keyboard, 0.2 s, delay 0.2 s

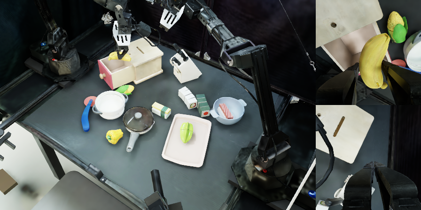R 32 667 1030, -33 82 47, 46 -29 84, 0. L -151 753 948, -9 100 2, 19 4 -98, 31. Camera 915, 0 75 67, 100 -1 0

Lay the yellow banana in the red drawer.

L> a2 r2 w6 q1 x31
